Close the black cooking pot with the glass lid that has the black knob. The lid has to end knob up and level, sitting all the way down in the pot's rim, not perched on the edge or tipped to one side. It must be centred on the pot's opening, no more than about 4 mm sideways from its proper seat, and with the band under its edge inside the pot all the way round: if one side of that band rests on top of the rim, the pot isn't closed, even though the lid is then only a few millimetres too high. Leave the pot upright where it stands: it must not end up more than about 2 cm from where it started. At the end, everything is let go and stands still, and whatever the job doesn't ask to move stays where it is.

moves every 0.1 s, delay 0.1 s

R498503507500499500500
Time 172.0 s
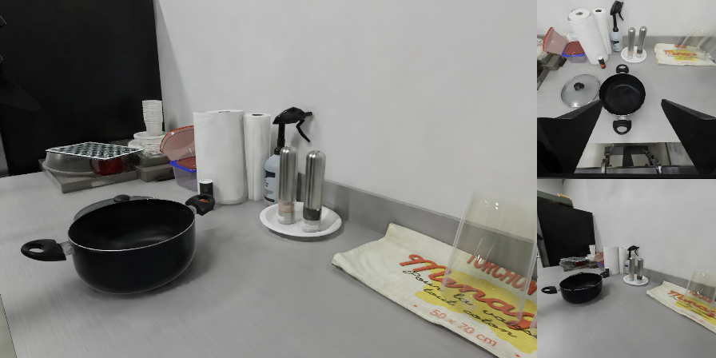C518 R411515375557565550567498426087

R497507515500498500500
R493514531500496501500
R490518543500494501500
R487524554500492501500
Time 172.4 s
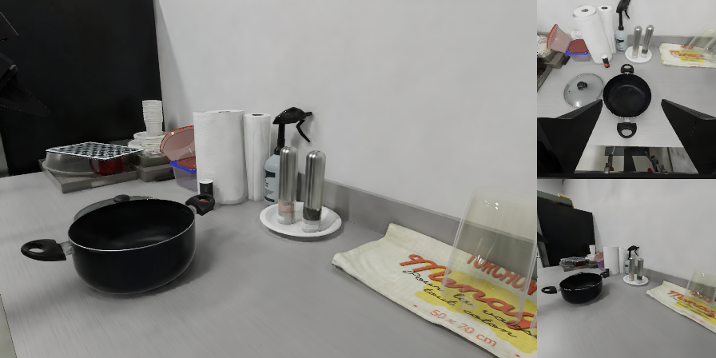C518 R409519383554565552571498429087

R487526559500492501500
R486528561500492501500
R486527561500491501500
R487528561500491501500
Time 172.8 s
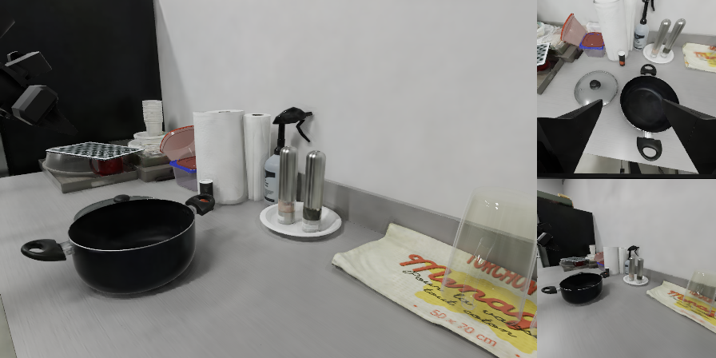C518 R403531407547567558579498438087

R488528562500491501500
R489529561500492500500
R489530560501492500500
R490533559500491501500
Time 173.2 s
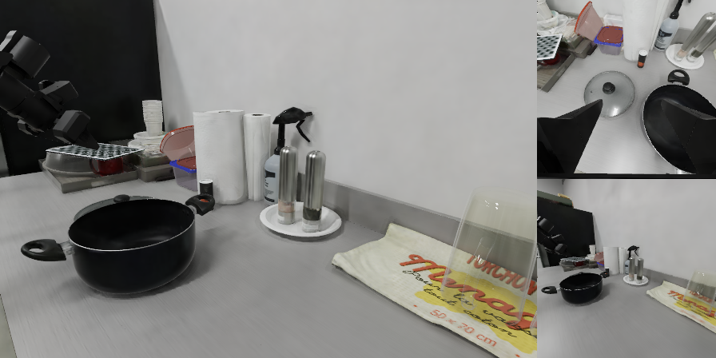C518 R399544431539568562585498448087

R492534558500491501500
R495537553500491501500
R498540548500492500500
R503538535500493500500
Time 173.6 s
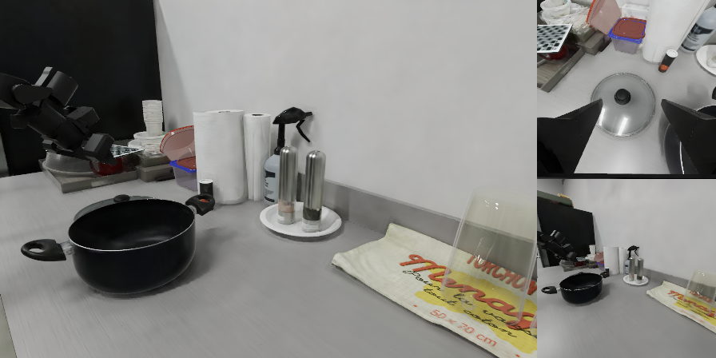C518 R395560452530569566591500459087

R505534525500494500500
R504523515500496500500
R504513511500498500500
R501505506
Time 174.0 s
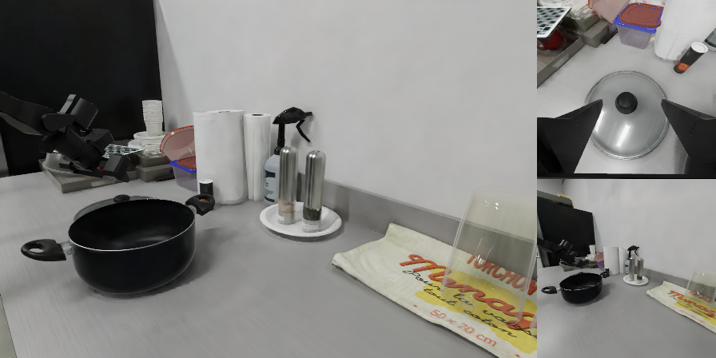C518 R397573461525570567594500465087

R500499503
hold
hold
R499503503501499500496
R499507506
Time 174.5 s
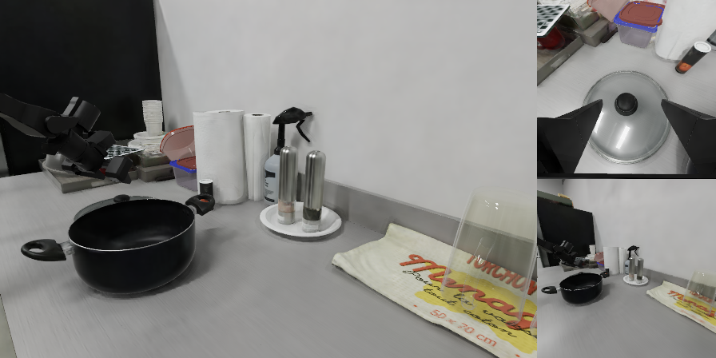C518 R397574462525570567594500465085

R499515510500500500494
R499520513
R499521514501500500492
R500520512
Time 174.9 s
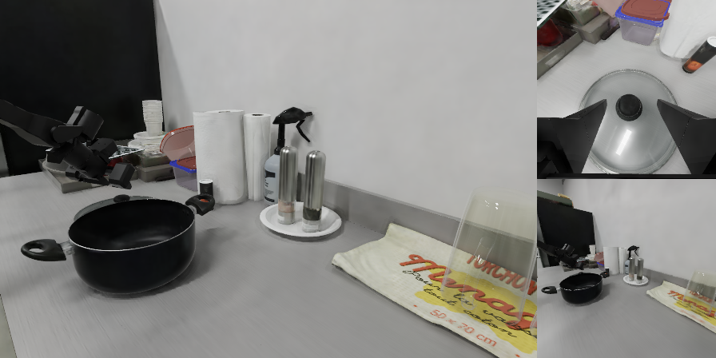C518 R397580466525570567594500466075

R500517509501499500493
R501514507
R501512505500500500494
R501510504
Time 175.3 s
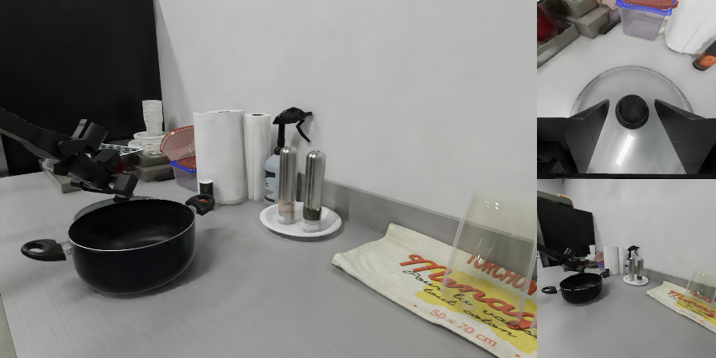C518 R397588469524569568594500466066

R501506503500500500493
R500503502
R500501501500500500460
R500499501501500500460
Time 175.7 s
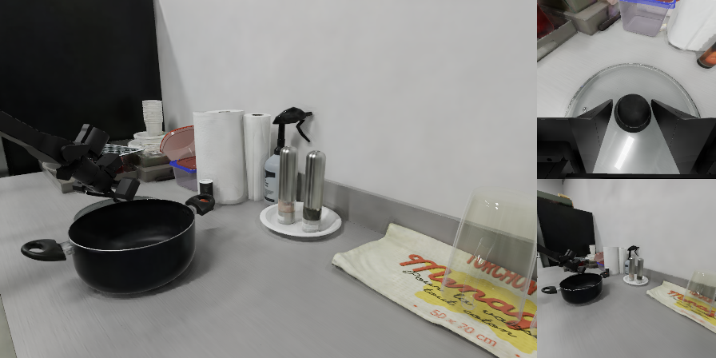C518 R397590470524569568594500466050

R500499501501500500460
R500499500500500500460
R500500500500500500460
R500499500500500500460
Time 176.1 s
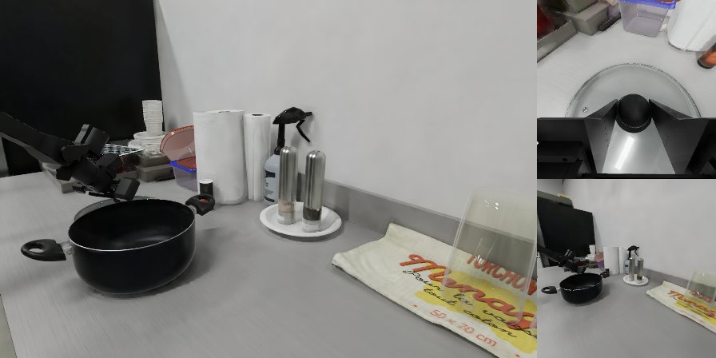C518 R397590470524569568594500467042

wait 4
R500491501
R500483501501500500490
R499469501
R499457502
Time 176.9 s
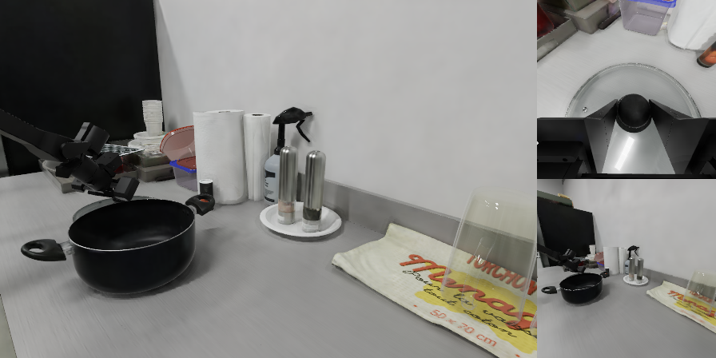C518 R397588469524571567594500467042

R499443502
R498435502
R502432495
R505433489
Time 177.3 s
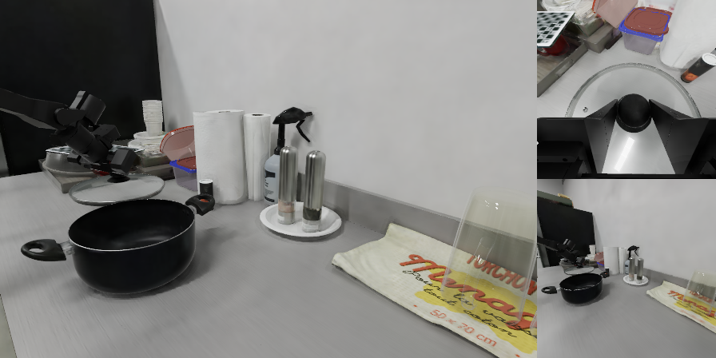C518 R396564470524570567594500467042

R516452471501504499490
R526469456501507499490
R532488447501509500490
R534497445500510500490
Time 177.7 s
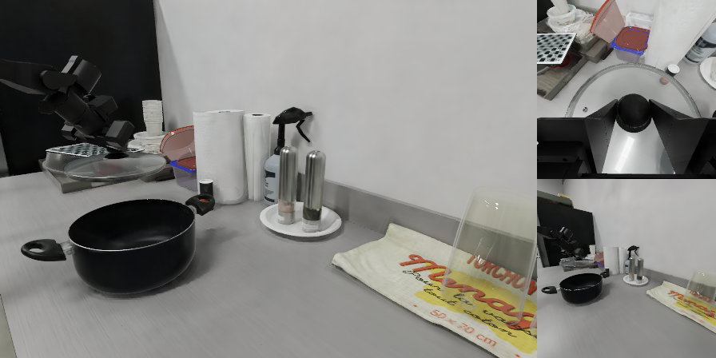C518 R404551457528570566592500461042

R533498445501510499490
R532498445501511499490
R533498444501511499490
R533498445501512499490
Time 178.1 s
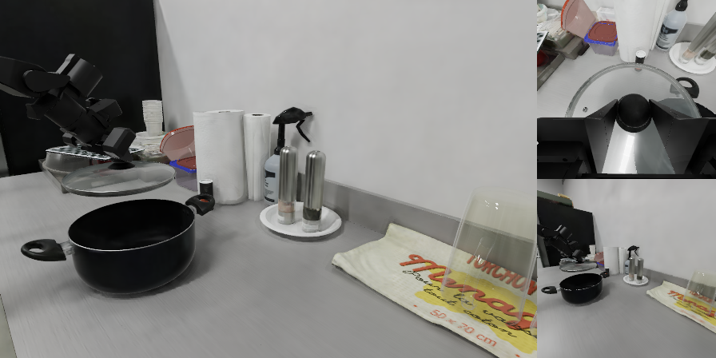C518 R417552435537570561585500448041

R530499449501511499490
R529500452501511499490
R523502462501509500490
R519504469501507500490
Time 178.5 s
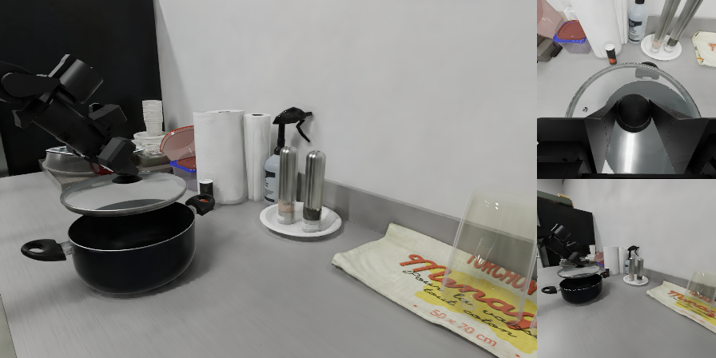C518 R429553414547570554576500435042

R512502480501505499490
R509501487500503499490
R504498496
R502497499
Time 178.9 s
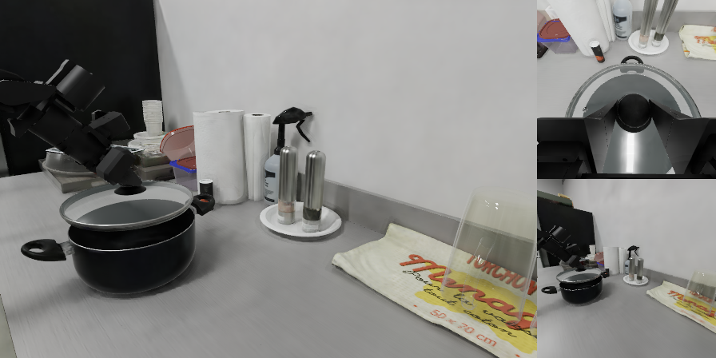C518 R434555406550570551571500430041

R501496500
R500496501
R500496501
R500496501
R501496501
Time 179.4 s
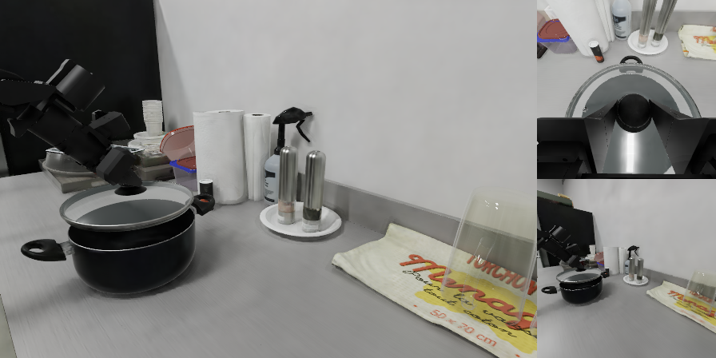C518 R434555406550570551571500430041

hold
hold
hold
hold
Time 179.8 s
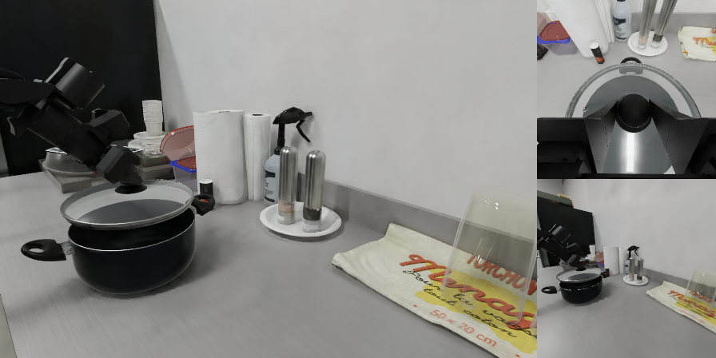C518 R434554406550570551571500430041

R501503501
R502506502
R501510501499500501490
R500513499498500502490
R499514499497500503490
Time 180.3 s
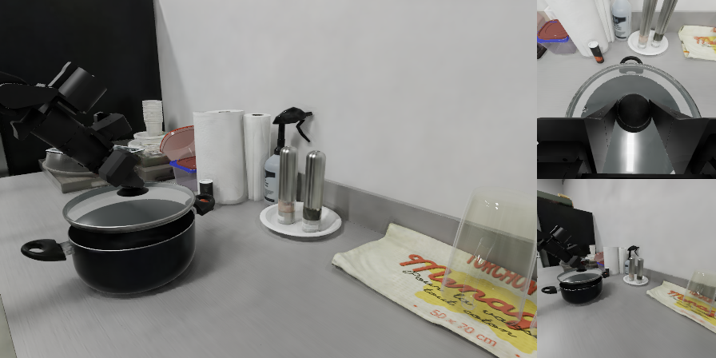C518 R434556406550570551571500430041

R499514499497500503490
R499512500498500502490
R500509500499500501490
R500507499
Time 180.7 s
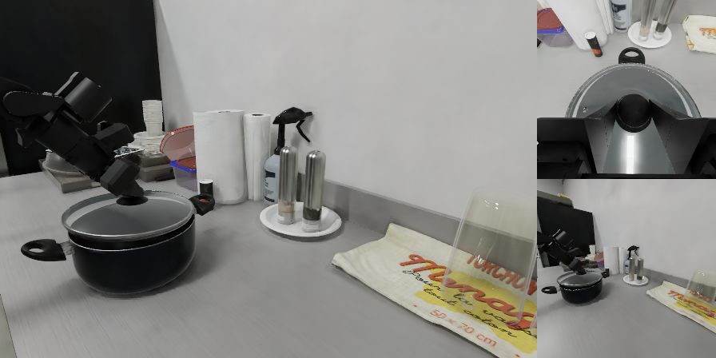C518 R434561406548573549571500430041

R500505500
R501504501
R501504502
R502502502
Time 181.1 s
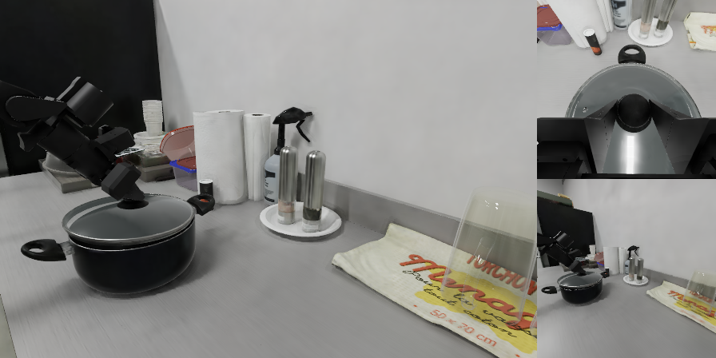C518 R434563406547573548571500430041

R502502502
R501504501
R500505500501500499490
R499507499
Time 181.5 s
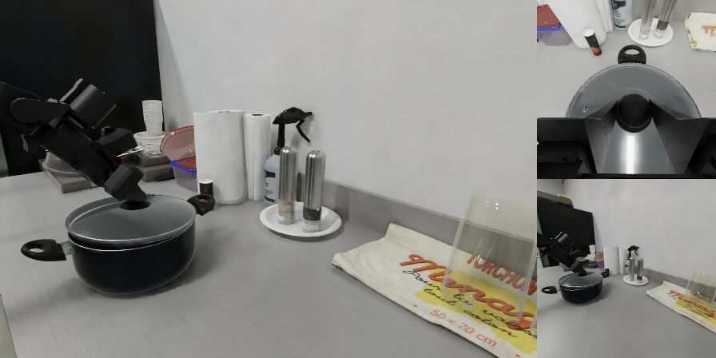C518 R435564407548573549571500430041

R499507499501500499490
R499506500
R498507499501500500490
R499505499
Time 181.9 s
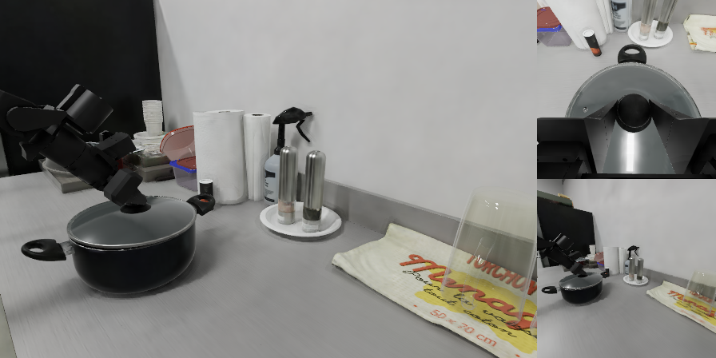C518 R435565407549571550571500430041

R499504499
R499503499
R499503499
R499503500
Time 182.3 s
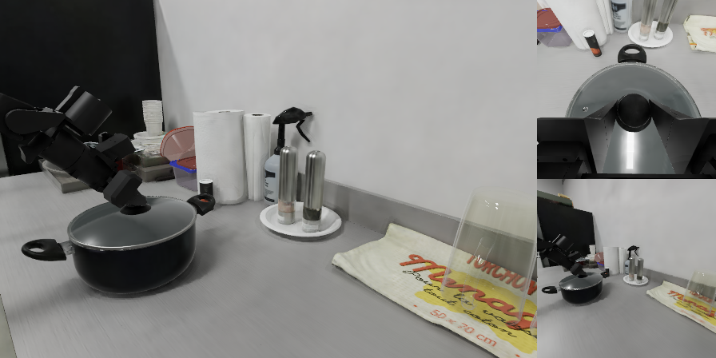C518 R435565407549571551571500430041

R499503499
R499502499
R499503500
R499503500
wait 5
R500501499499500500519
R500500500500500500519
R500500500500500500518
hold
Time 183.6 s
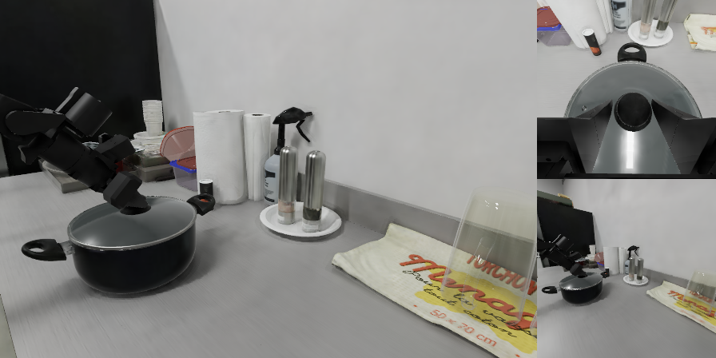C518 R434566407549571550571500430059

hold
hold
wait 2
R499495499500500499511
R498493497500500500511
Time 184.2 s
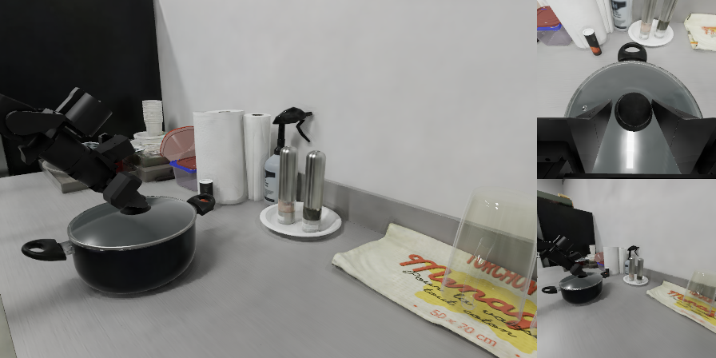C518 R434566407549571551572500430064

R495485494500501500505
R492478491
R487471486
R483467482
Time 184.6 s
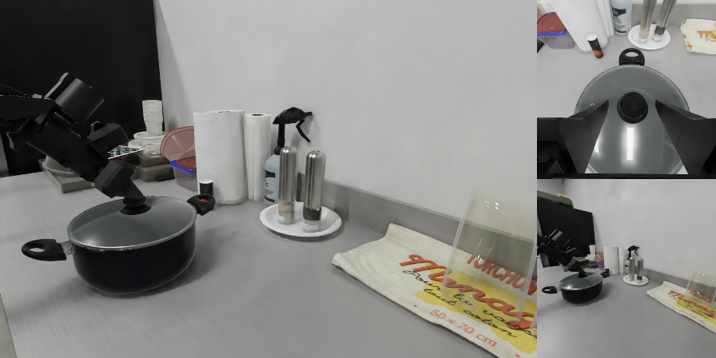C518 R432559404550571551571500430069

R481470481
R482474482
R487484487
R493489491
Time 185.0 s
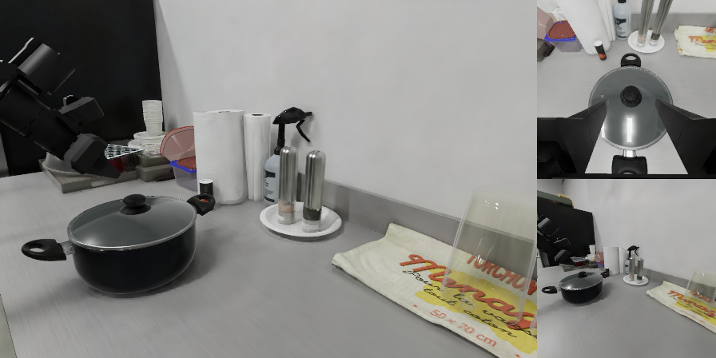C518 R425547397550571551571500430069

R497495496
R499498499
hold
hold
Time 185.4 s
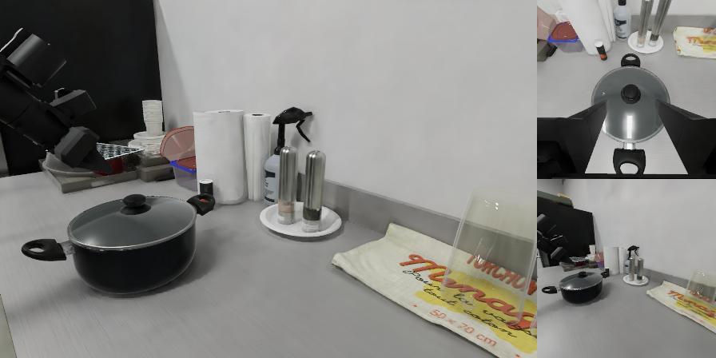C518 R424545396550571551571500430069

hold
hold
hold
hold
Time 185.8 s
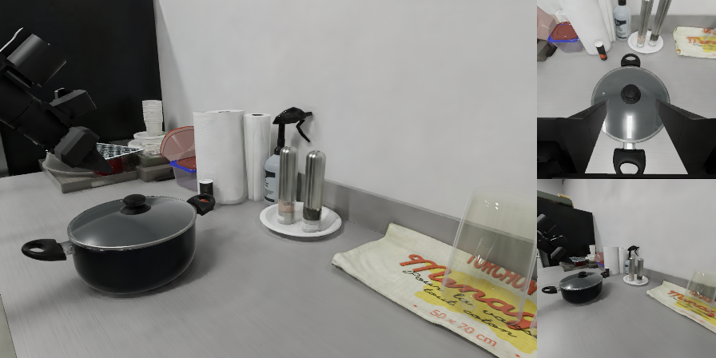C518 R424545396550571551571500430069

hold
hold
hold
hold
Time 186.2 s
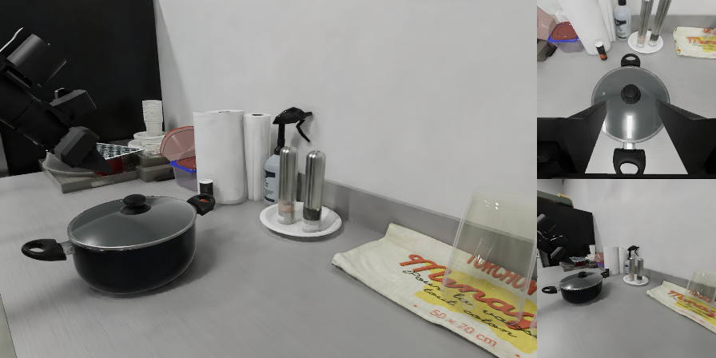C518 R424545396550571551571500430069

hold
hold
hold
hold
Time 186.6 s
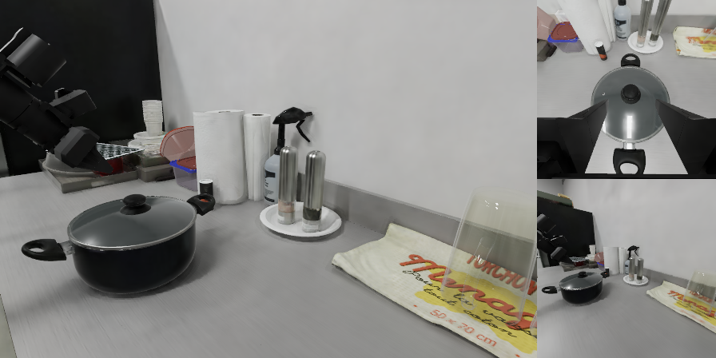C518 R424545396550571551571500430069

done
